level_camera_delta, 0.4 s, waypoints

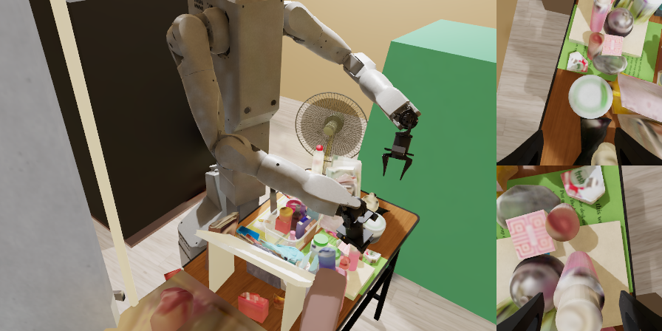R 372 1030 1007, 22 96 19, 65 0 -76, 59. L 531 874 1213, -25 84 -49, -89 0 45, 57. Base. Camera 1165, 0 57 83, 100 0 0

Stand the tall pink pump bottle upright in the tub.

R499518502500500500501 L500500500500500500501 B500500500
